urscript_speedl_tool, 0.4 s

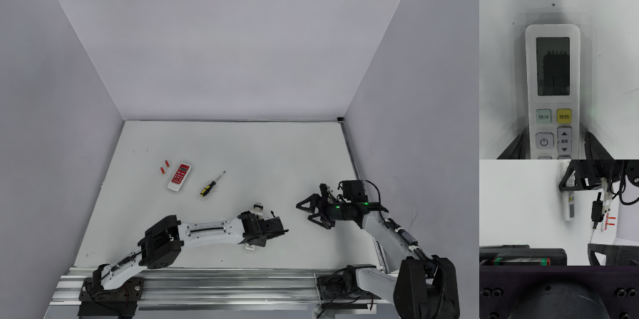R 241 853 350, -73 63 25, -60 -77 21, 85. L 52 948 301, 6 94 32, 97 2 -23, 52. Camera 964, 0 83 56, 100 0 0

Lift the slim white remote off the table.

speedl(in_tool([0.000, 0.000, 0.000, 0.00, 0.00, 0.00]), a=5) # right
rq_move(28) # right
speedl(in_tool([0.000, 0.000, -0.001, 0.00, 0.01, -0.01]), a=5) # left
rq_move(117) # left
